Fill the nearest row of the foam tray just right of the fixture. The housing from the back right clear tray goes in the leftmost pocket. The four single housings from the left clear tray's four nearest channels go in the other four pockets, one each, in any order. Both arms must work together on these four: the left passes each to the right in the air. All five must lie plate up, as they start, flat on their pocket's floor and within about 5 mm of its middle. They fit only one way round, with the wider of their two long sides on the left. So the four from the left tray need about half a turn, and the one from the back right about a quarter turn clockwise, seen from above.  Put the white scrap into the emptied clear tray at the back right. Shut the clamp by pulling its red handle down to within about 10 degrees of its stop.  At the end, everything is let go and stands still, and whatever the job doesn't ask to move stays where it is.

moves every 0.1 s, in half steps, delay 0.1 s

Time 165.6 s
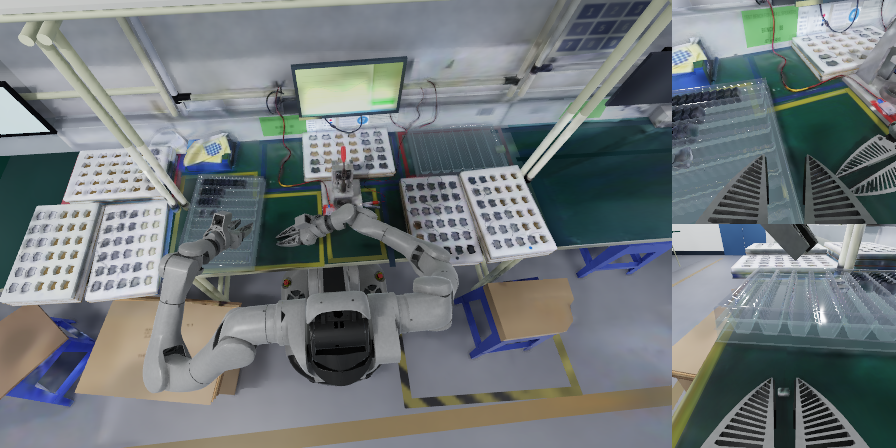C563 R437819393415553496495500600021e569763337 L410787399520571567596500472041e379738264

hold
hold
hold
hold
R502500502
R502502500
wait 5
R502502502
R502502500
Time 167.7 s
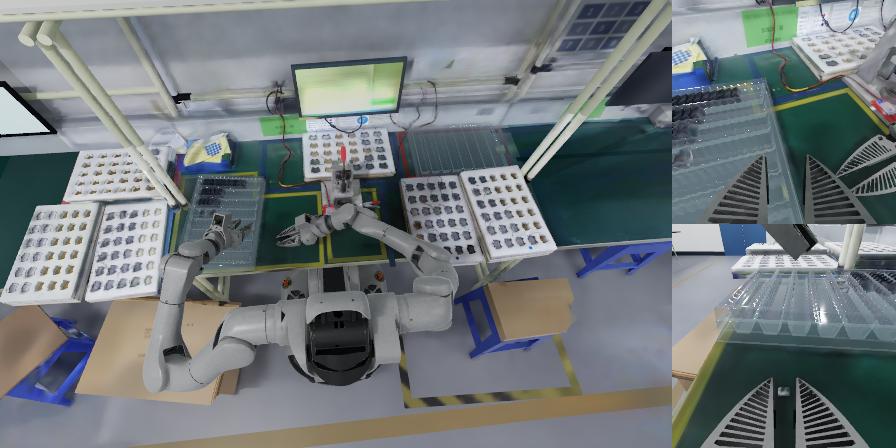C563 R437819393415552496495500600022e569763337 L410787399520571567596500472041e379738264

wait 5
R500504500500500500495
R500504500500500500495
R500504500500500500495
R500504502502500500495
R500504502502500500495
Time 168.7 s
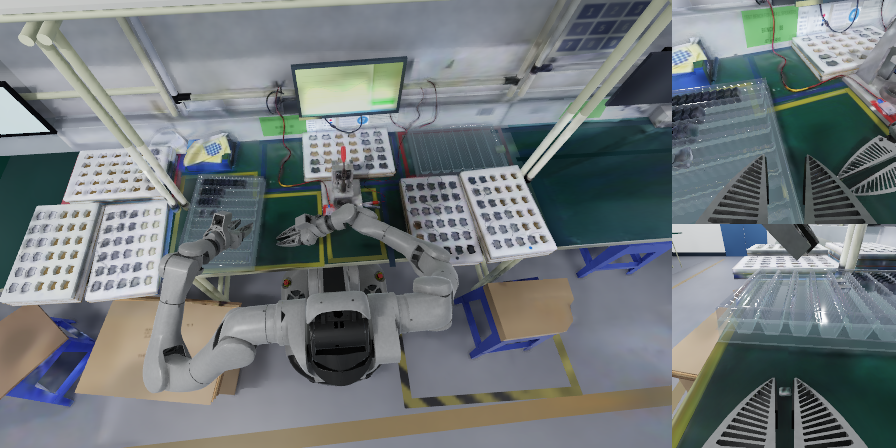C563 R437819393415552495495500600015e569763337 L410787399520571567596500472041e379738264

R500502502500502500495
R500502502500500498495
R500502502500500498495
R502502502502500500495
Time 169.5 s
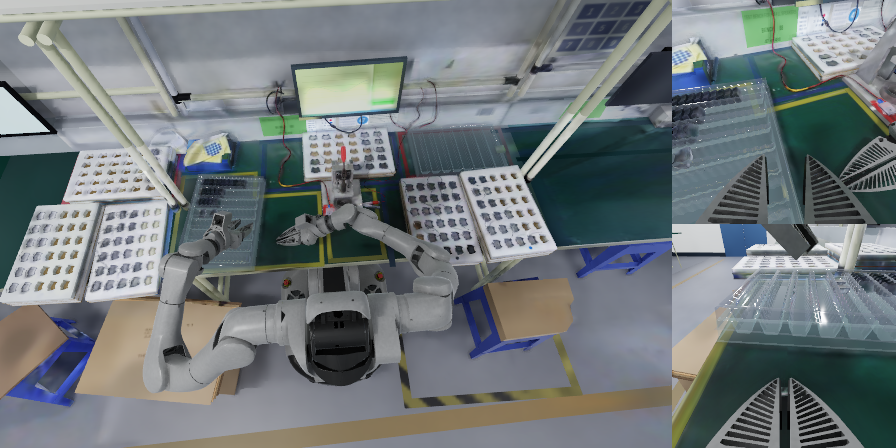C563 R437819393415552496495500600007e569763337 L410787399520571567596500472041e379738264

hold
hold
hold
hold
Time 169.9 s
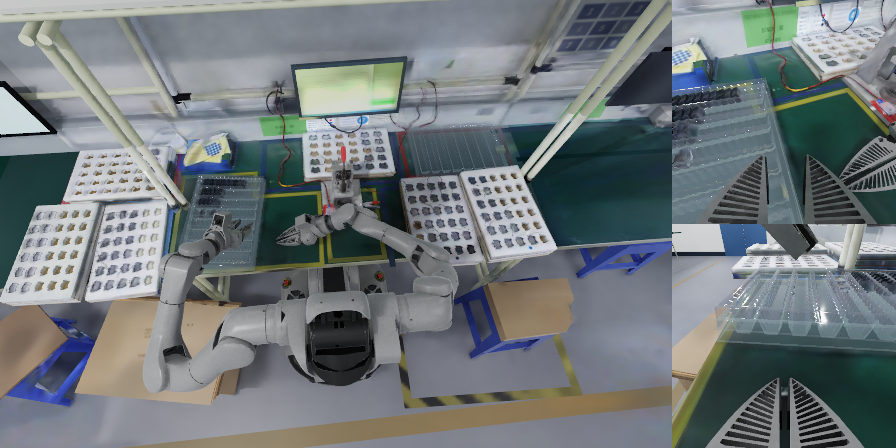C563 R437819393415552496495500600008e569763337 L410787399520571567596500472041e379738264

R500498500
R500496500
R500488500
R500480500
R500480502
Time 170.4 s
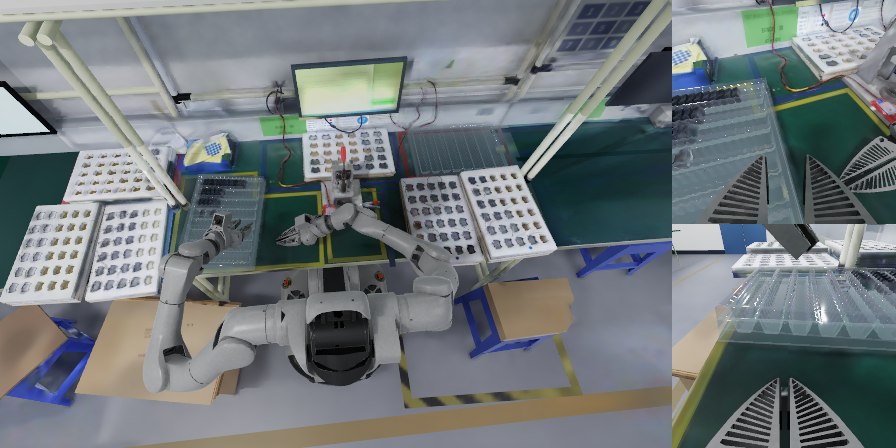C563 R437818393416553496495500600008e569763338 L410787399520571567596500472041e379738264

R498480504
R498486502
R498488502
R498490502
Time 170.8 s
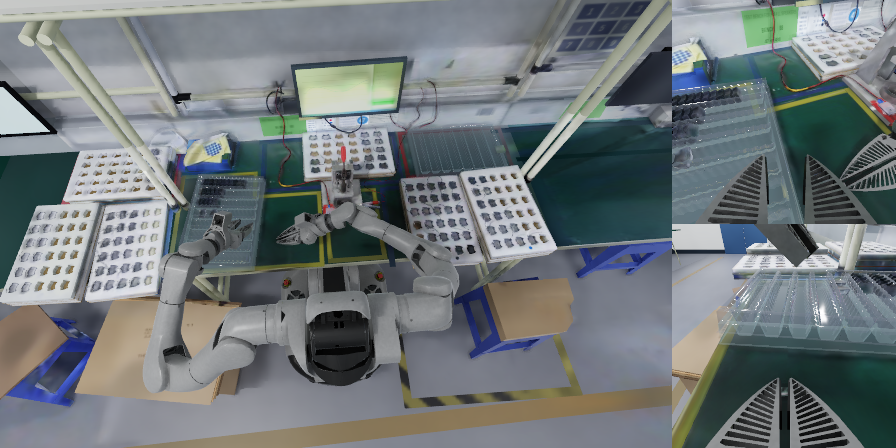C563 R437817393416553496495500600008e569762338 L410787399520571567596500472041e379738264

R498490502
R498492502
R498494500
R498496500
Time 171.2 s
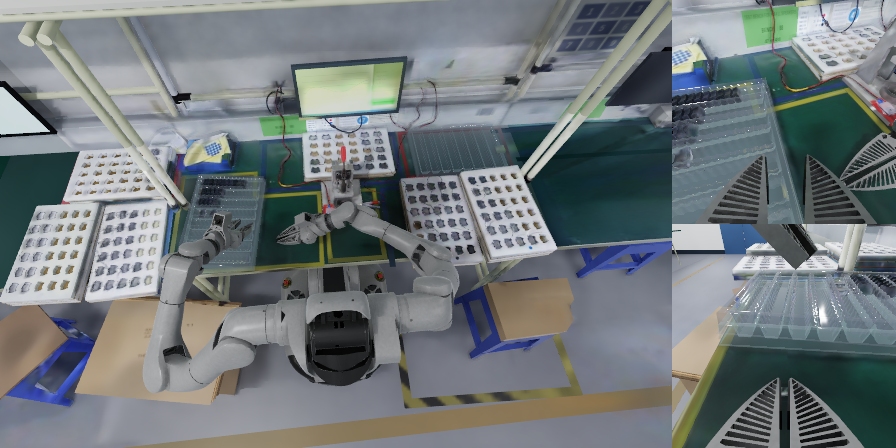C563 R437816393415553496495500600008e569762338 L410787399520571567596500472041e379738264

hold
hold
hold
R514498501500504500500 L500500500500500500460
R526496501500508500500 L500500500500500500460
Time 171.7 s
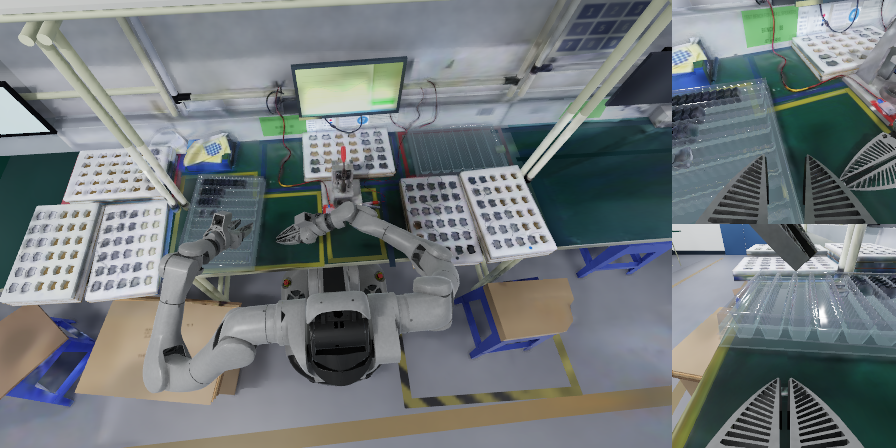C563 R438814394415552498497499600008e573762336 L410787399520571567596500472010e378736264

R562500500498516496500 L500500500500500500480e486470497
R590500499496522492500 Le482460497
R620504497497528490500 L498504498
R634504496497532490500
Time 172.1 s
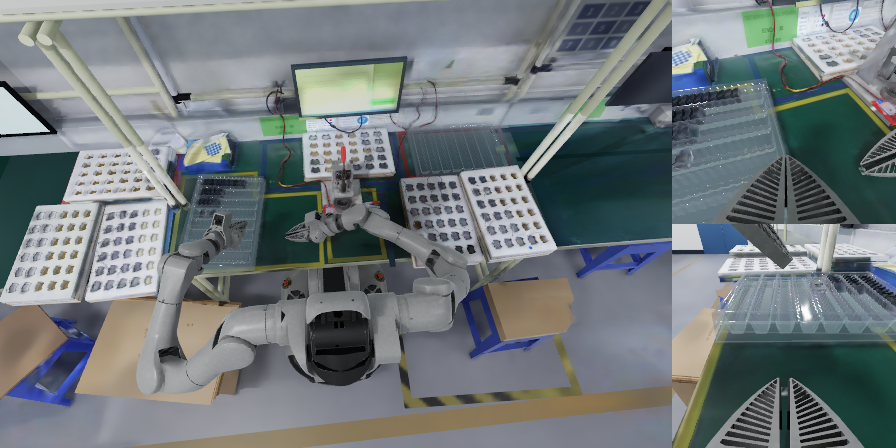C563 R456810397417555513515499599008e587760328 L410788399520571567596500472000e377732263

R641508492495534488500 Le484460497
R641510488493534488500 Le480448497
R641512484493540488500 L506500502500504500500
R643516482491544487500 L514494509502506498500
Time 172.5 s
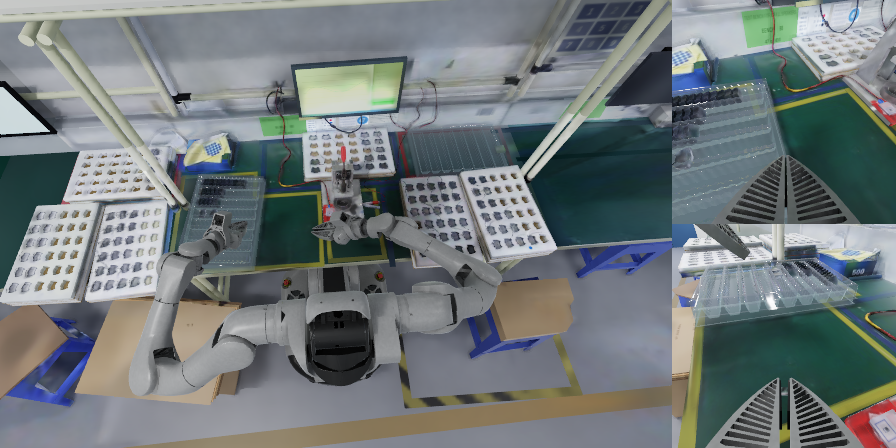C563 R481807400426559532539499592008e603753315 L411788399521571567596500470000e375729263

R642522474489548487500 L528480528506510494500
R642522474489552487500 L544470539511514491500e481460521
R640522472489550489500e543450412 L555456553517518491500e480458531
R637518478489548489500e527462413 L565460556517522489500
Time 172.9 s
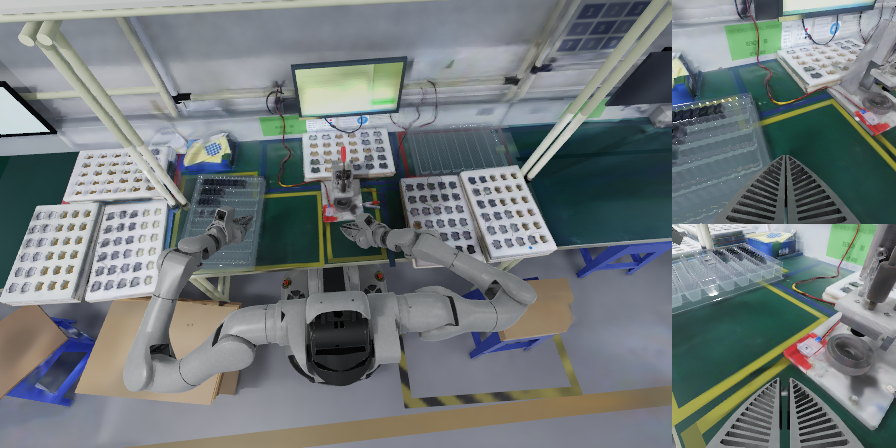C563 R514803404449564557574498568008e616741298 L422782407534564569591496459000e373725268

R635526478484542493500 L567454560517524487500
R635520492488536497500 L562446566519524487500
R636516512492532500500e492510429 L562444566519522489500
R635514520492530500500e483528445 L560442568519522489500
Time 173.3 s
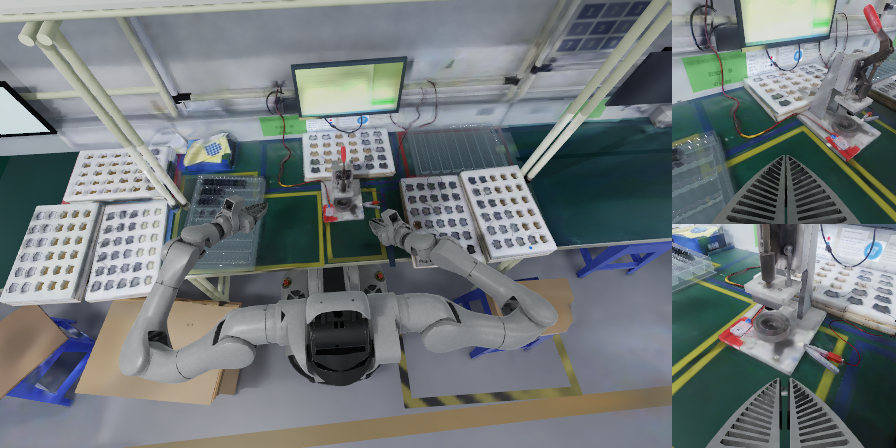C563 R538802407464567565587499549008e619737289 L435776416550555567583493444000e371722277

R625506551494528500500 L560438570521522487500
R610504572496526502500 L556434573523522487500
R598496604500522500500 L554430573523520487500
R589494621502520500500 L548422577523518489500e510524577
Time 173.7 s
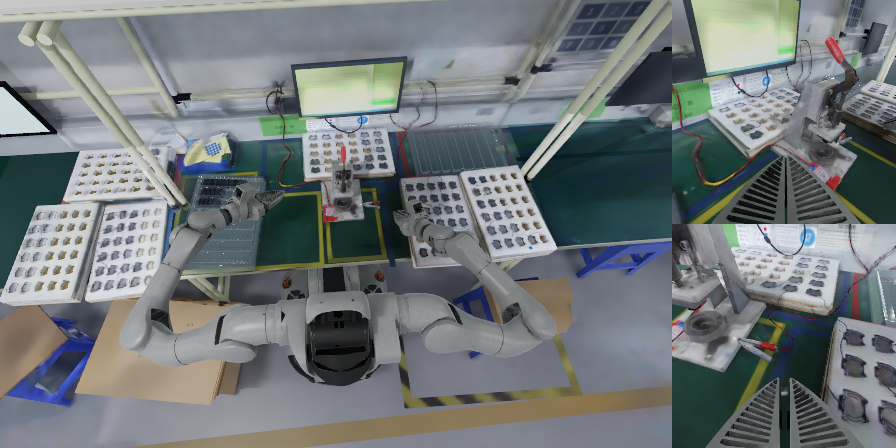C563 R561804421476570568595501532008e617740290 L451770426567543561570492429000e371721292

R590482639506520498500e489516590 L548418579525520487500e518540579
R590474645508522498500e475530593 L554418579523520483500
R582470647508520500500 L550418579523518483500
R582468647508520500500 L550422575523516483500
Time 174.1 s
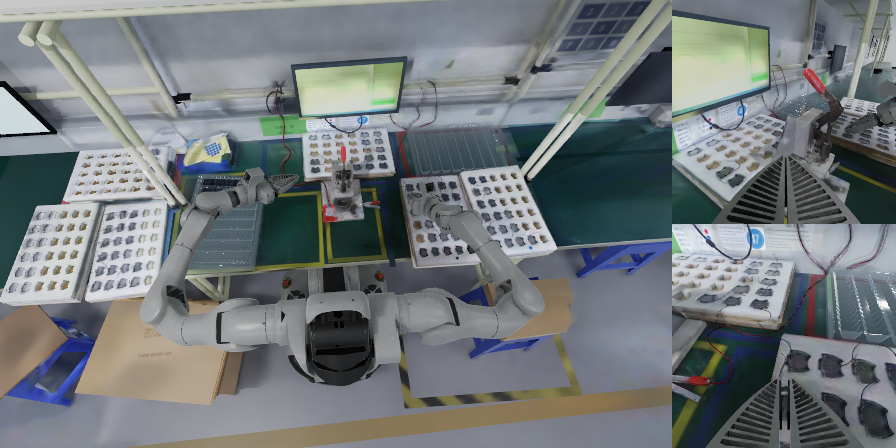C563 R578805446487569571598500518008e614743307 L465761438580531552555496417000e376729310

R570472638508516500500 L554436569519512485500
R557480627506514500500 L556450565515508487500
R542494613504510502500 L563464558511504491500
R528498606504506502500 L565478552506498494500
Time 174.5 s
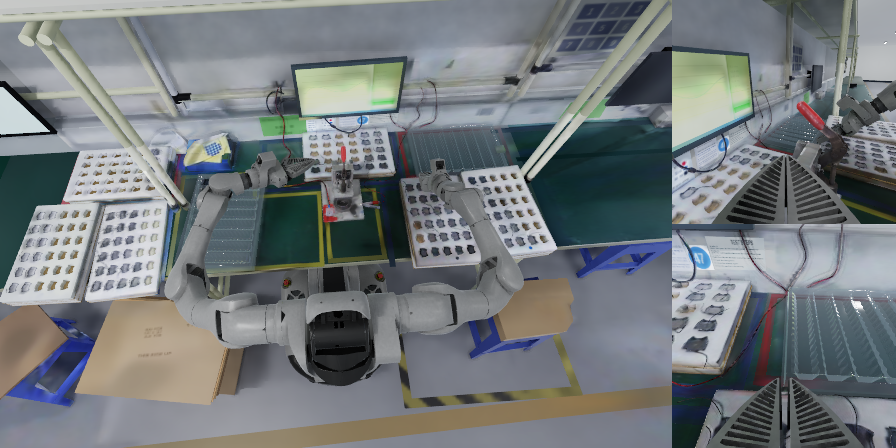C563 R592804470494567574600499508007e605746326 L481754448587521545546500411000e384734326

R521506595502506502500 L558486545504496496500
R515506589502506502500 L548494541502494496500
R508512567 L526496534500494494500
R503518548 L509498523500494494500
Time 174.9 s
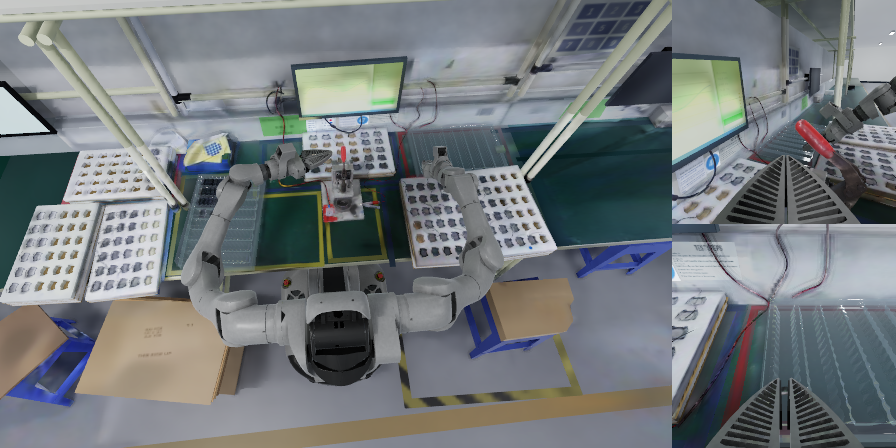C563 R597808486497567574600500504007e596746340 L495752454587520544545501411000e391735334

R501526526 L489500517500494496500
R495526512 L479502513500494498500
R494522502 L473504513500494498500
R494518498 L475506511500494496500
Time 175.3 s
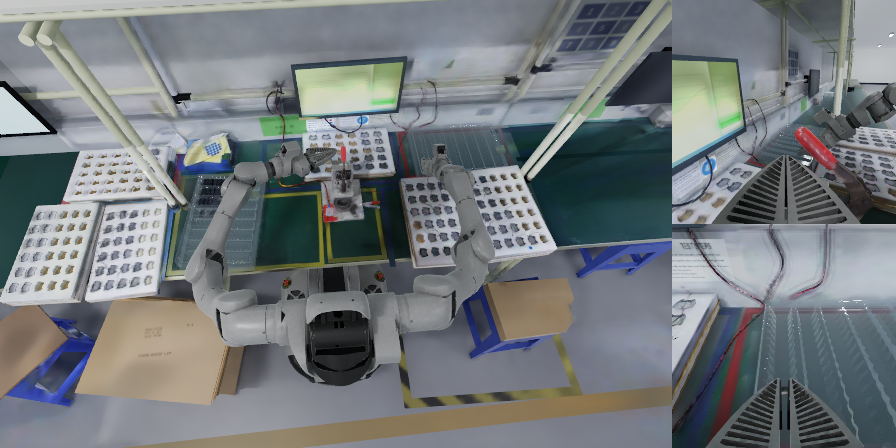C563 R597812490497566575600501504007e591745344 L497752455587520544545501411000e392736336

R496512498 L475504511500494496500
R496512496 L475504509500494496500
R496510496 L482502507500494498500
R496510498 L490502503
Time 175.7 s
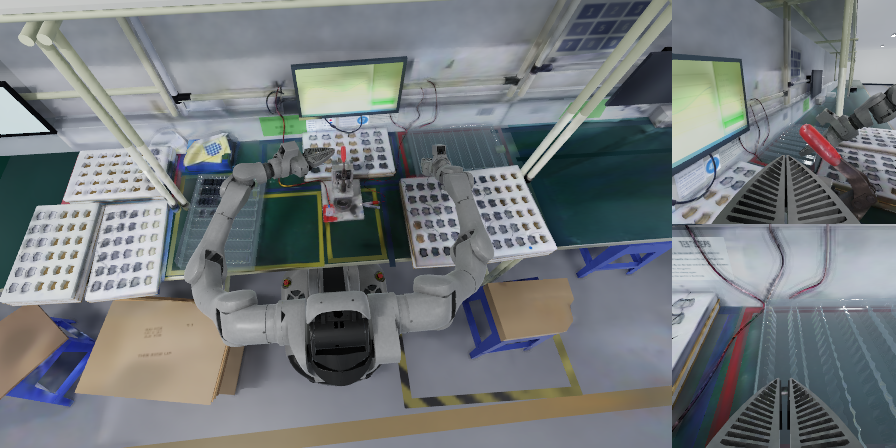C563 R597812490497566575600501504007e591746344 L495752456586519547547501412000e392736335

R496510498 L496498500
R496508498
R498502498
hold
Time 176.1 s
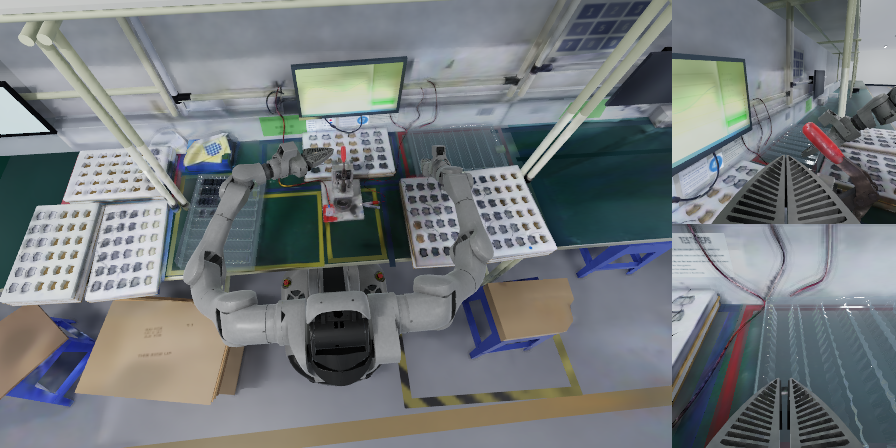C563 R597813490496567575600500504007e591746344 L494752456586519547548501412000e391736335

hold
hold
hold
R500502498500502500514 L506500500
R500502498500502500509 L514500501
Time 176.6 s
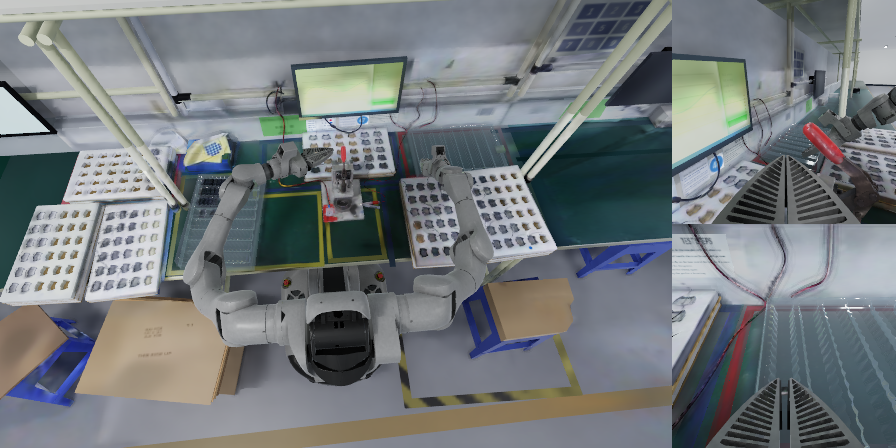C563 R597813490497567575600500504012e591746344 L494752456586519547548501412000e392736335

L536502502
L554504503
L558498497
L556492493
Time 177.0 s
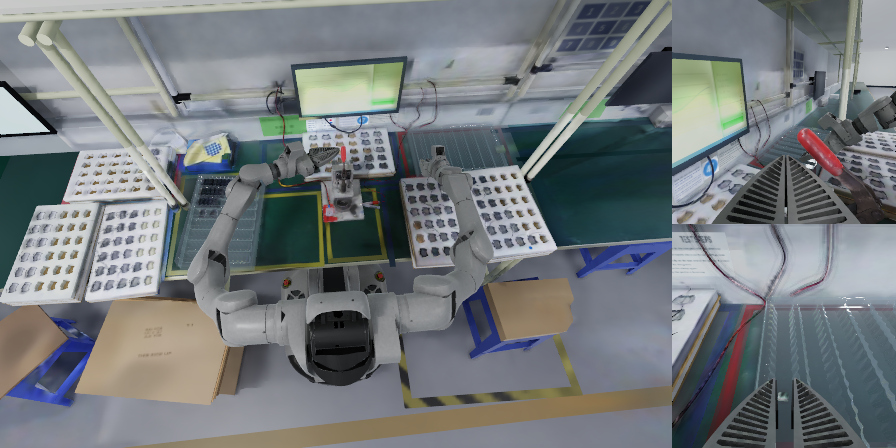C563 R597813490497567575600500504017e591746344 L502752457586518547548500412000e394738336

R498494500 L541486478
R498488500 L530480466500502500500
R500472500 L519480451
R504458498 L511484445
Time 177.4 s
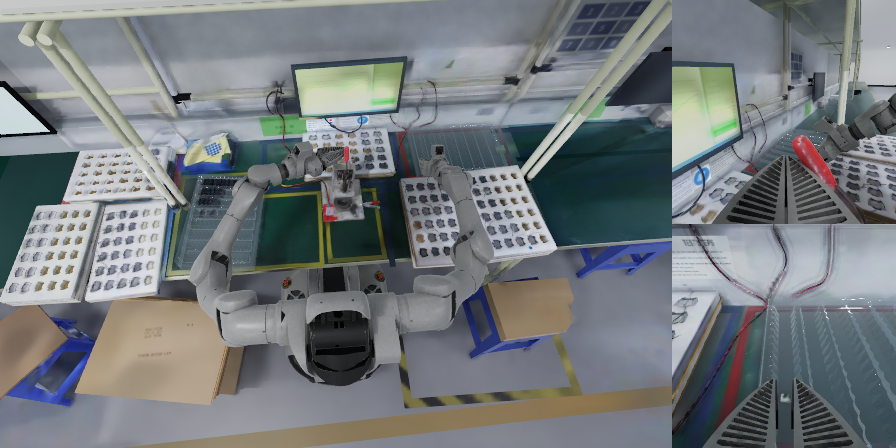C563 R596811489497567574600501504017e592745343 L508747452586518548549501413000e394739335

R507440480 L509490440
R508430462 L510496438
R511438441 L510502438
R510446426 L510506438
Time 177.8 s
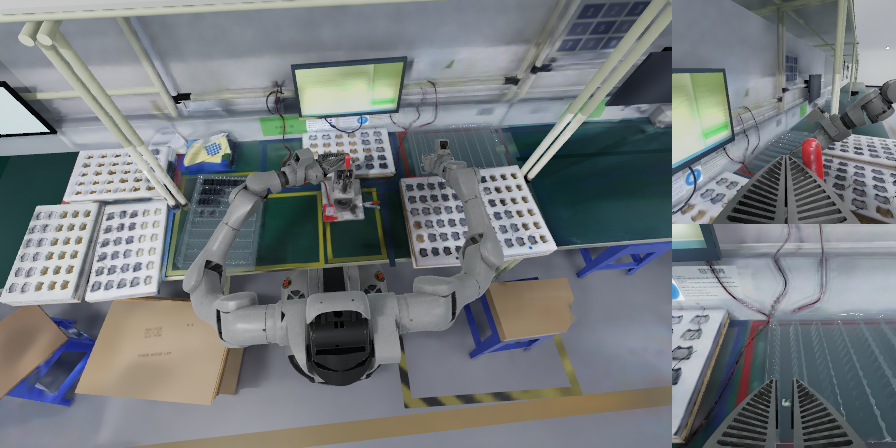C563 R596794482496566575600502503017e600743337 L508745440586518548549501413000e389740327

R509466440 L510512438
R508488456 L510516436
R505496478 L512524439
R504502492 L511530443e494520458
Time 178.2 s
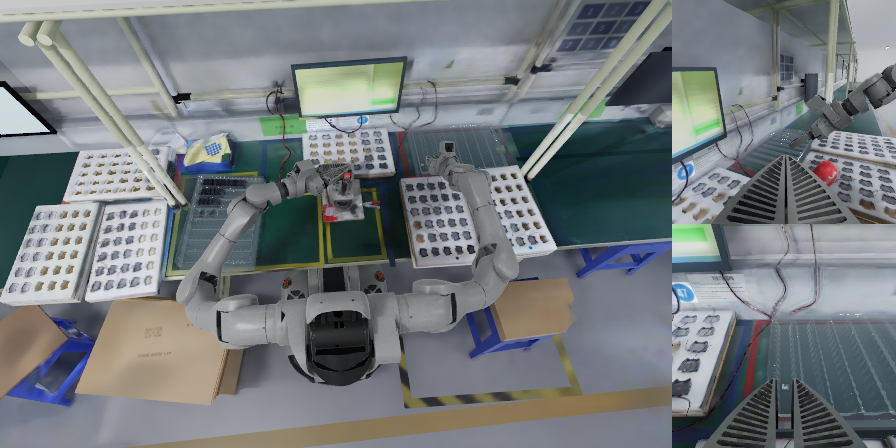C563 R597790475497566575600501504017e605743332 L510747430586518548548501412000e386742320

R502502498 L505536452e496522460
L504546458
L502546466
L499542474
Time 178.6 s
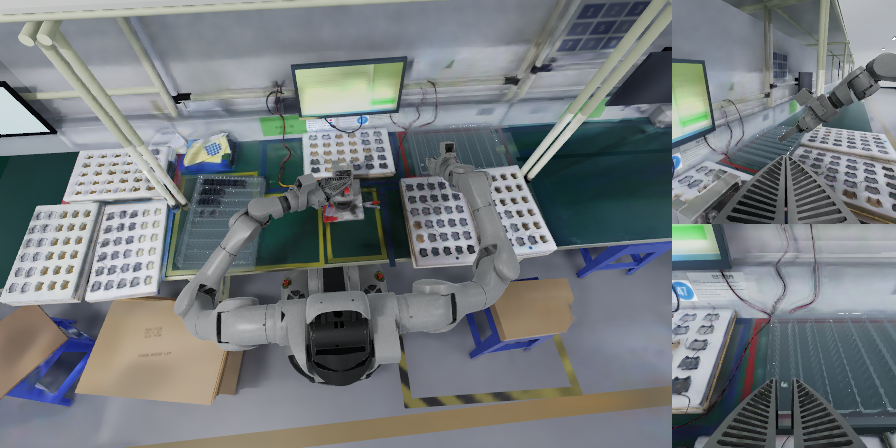C563 R597791475497566575600501504017e605743331 L511754422586518547548500412000e385745313

L499532484
L500522492
L500514496
L500510498
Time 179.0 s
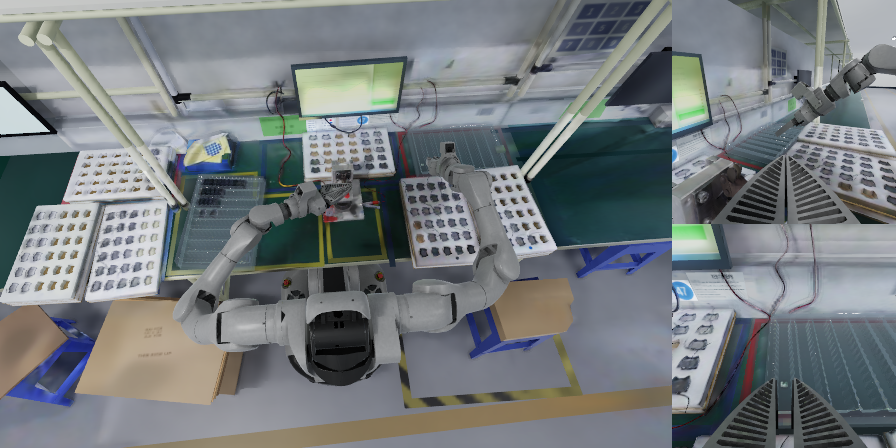C563 R598791475497566575600500504017e605742331 L510758420586518547548500412000e385746310

L500508500
L500506500
L500506500
L500504500
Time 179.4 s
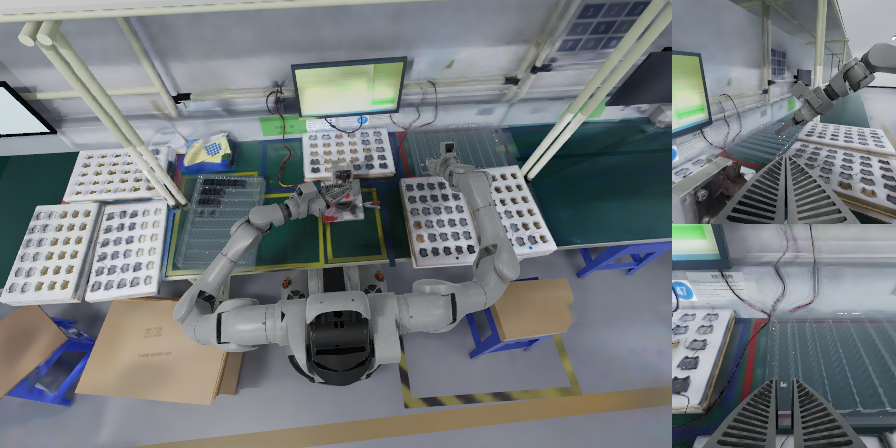C563 R598791475497566575600500504017e605742331 L510758420586518547548500412000e385746310

hold
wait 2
L500506500
L500510500
L500510500
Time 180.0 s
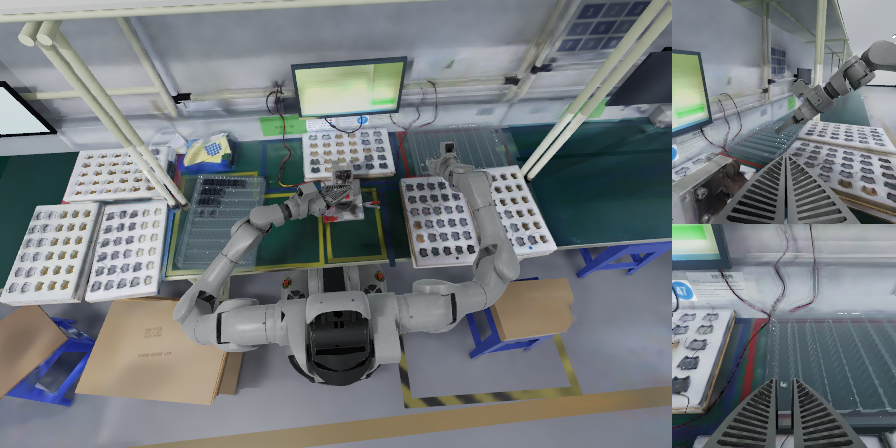C563 R598791475497566575600500504017e605742331 L510760420586519547548501412000e385747310

L500508500
L500508498
L500508498
L500510498
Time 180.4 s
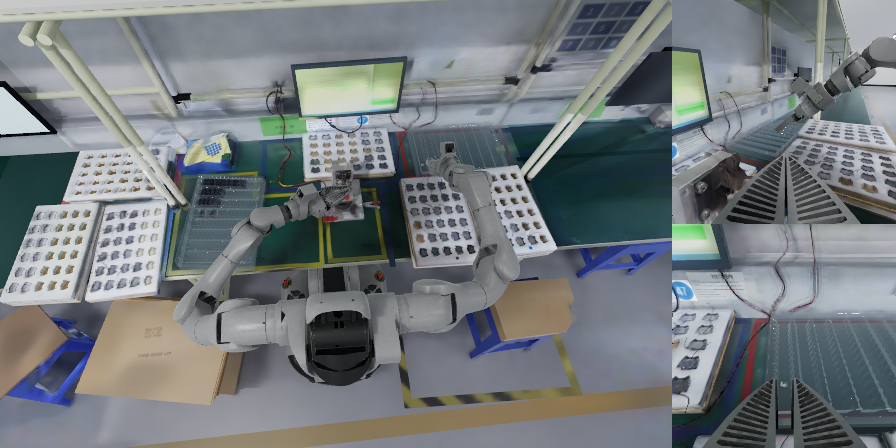C563 R598791475497566575600500504017e605742331 L510761419586519547548501412000e385747310

L500510498
L500510498
L502510498
L502514498
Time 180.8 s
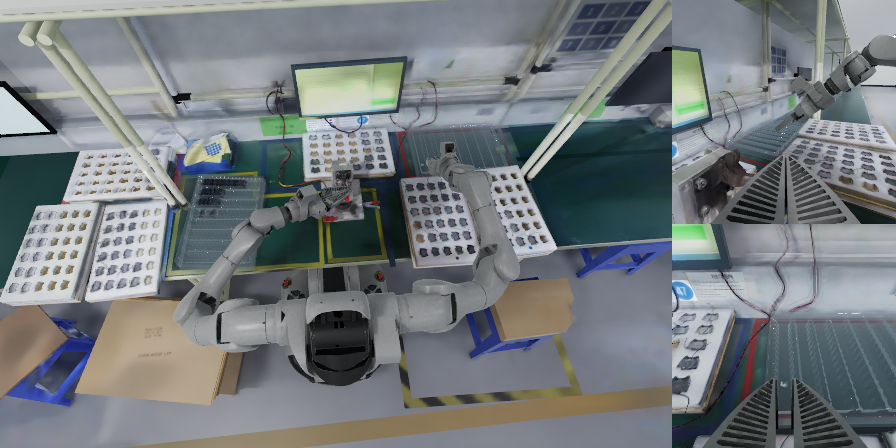C563 R598791475497566575600500504017e605742331 L510762419586518547548501412000e385747309

L500500500
L500500500500500500500
L502500500
hold
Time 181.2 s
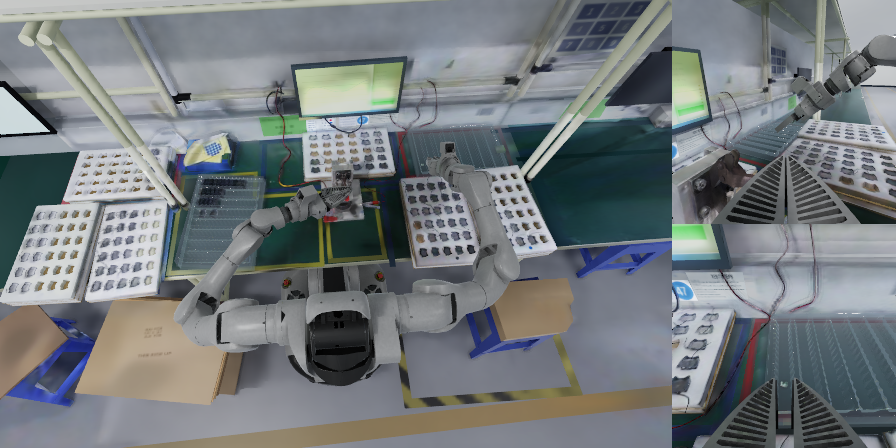C563 R598791475497566575600500504017e605742331 L511762419586518547548501412000e385747309

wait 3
L500496502
L500490500
L486480495
L474470491
L449476475
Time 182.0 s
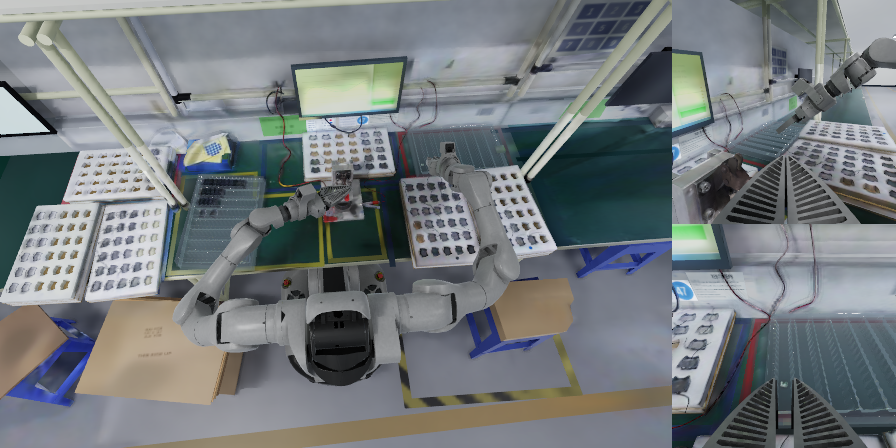C563 R598791475497566575600500504017e605742331 L508759419586518548548502413000e383745307

L428482462
L411492451
L401500446
L409508447
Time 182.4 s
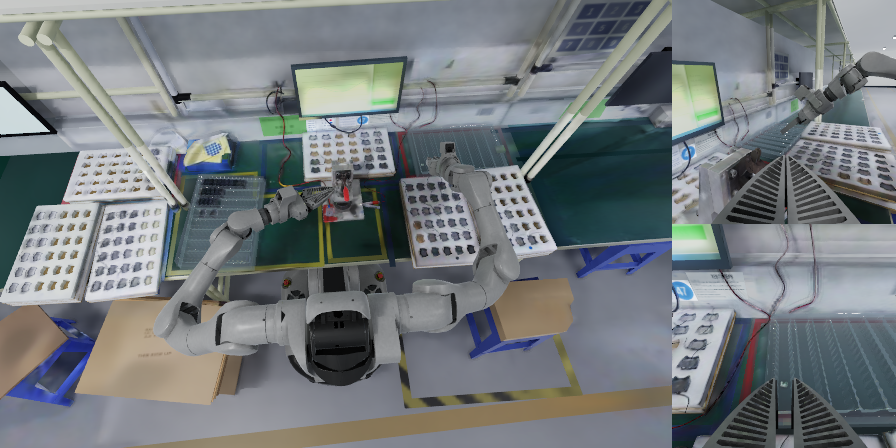C563 R598791475497566575600500504017e605742331 L489753412586517548548503413000e376737296

L419512451
L446512465
L469512476
L487502487
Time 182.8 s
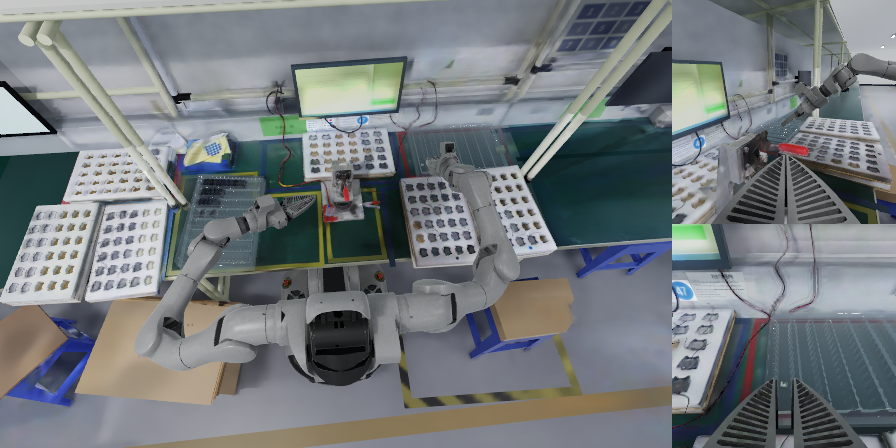C563 R598791475497566575600500504017e605742331 L477755406586519548548502412000e373730285

L496498494
L500494498
L500492500
L500492500
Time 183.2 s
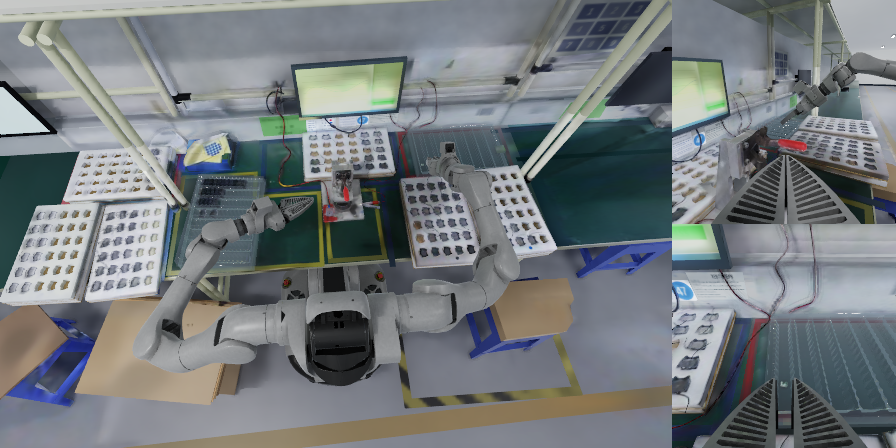C563 R598791475497566575600500504017e605742331 L476756405586519548548501412000e373730284

L502492500
L500494500
hold
hold
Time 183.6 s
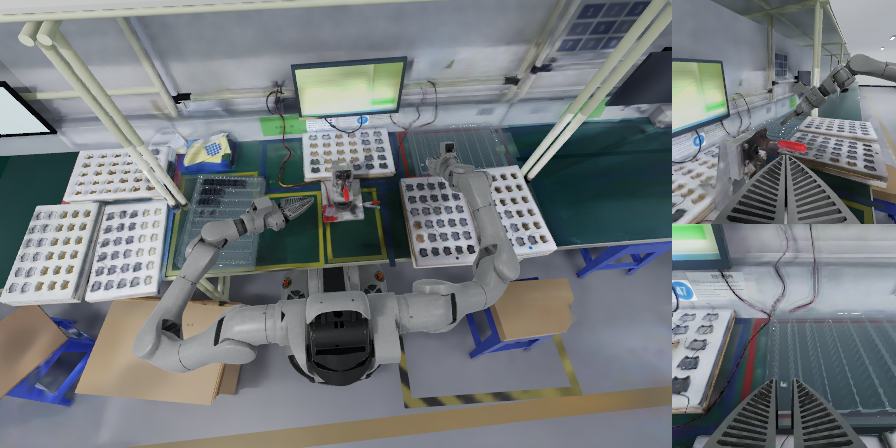C563 R598791475497566575600500504017e605742331 L476755405586518547548501412000e373730284

hold
hold
R502500500500500500533 L500500500500500500540
R500500500500500500533 L500500500500500500540
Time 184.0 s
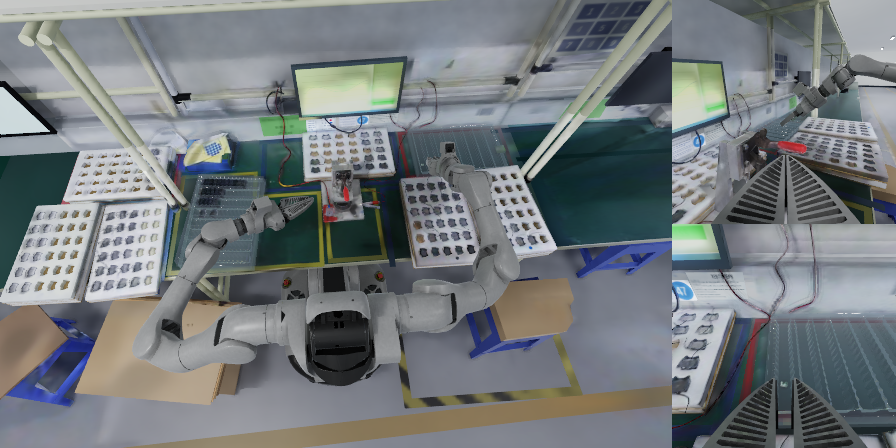C563 R598791475497566575600500504031e605742331 L476755405586518547548501412013e373730284

R500500500500498500518 L500500500500500500537
L500500500500500500515
L500500500500500500506
hold
